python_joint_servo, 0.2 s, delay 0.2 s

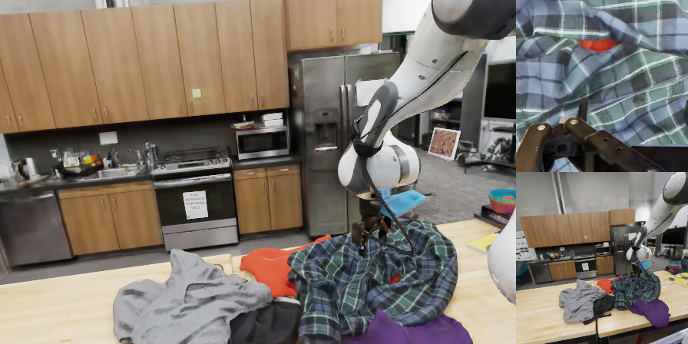R joints 3 6 -7 -143 -1 151 -24, 475 -41 126, 0 -2 -100, -34 94 -2, 88. Camera -207 437 594, 94 -23 -26, -27 -96 -9
arm.servo_j([0.046, 0.110, -0.128, -2.488, -0.011, 2.632, -0.426])
arm.gripper.move(0.088)

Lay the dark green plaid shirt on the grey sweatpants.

arm.servo_j([0.030, 0.269, -0.108, -2.456, 0.059, 2.753, -0.473])
